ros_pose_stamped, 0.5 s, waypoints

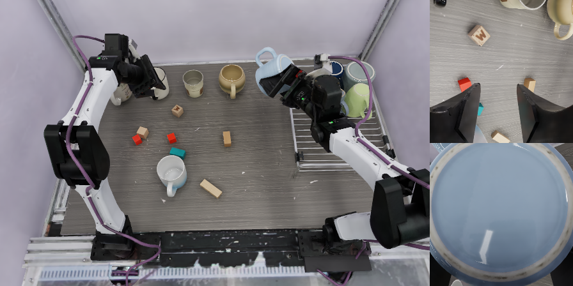R 402 -148 256, 89 43 -18, 20 -70 -69, 89. L 456 214 199, 54 -30 -78, 19 -86 47, 42. Camera -178 0 942, 50 3 -87, -1 -100 -5
right_pose: {position: {x: 0.4018, y: -0.1480, z: 0.2558}, orientation: {x: -0.757, y: 0.124, z: -0.525, w: 0.368}}
right_gripper: {position: 0.0892}
left_pose: {position: {x: 0.4564, y: 0.2143, z: 0.1987}, orientation: {x: 0.931, y: 0.160, z: 0.254, w: 0.207}}
left_gripper: {position: 0.0421}

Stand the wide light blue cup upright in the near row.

right_pose: {position: {x: 0.3892, y: -0.0184, z: 0.3105}, orientation: {x: -0.570, y: 0.210, z: -0.528, w: 0.593}}
right_gripper: {position: 0.0488}
left_pose: {position: {x: 0.4166, y: 0.1639, z: 0.2529}, orientation: {x: 0.890, y: 0.281, z: 0.007, w: 0.359}}
left_gripper: {position: 0.0425}
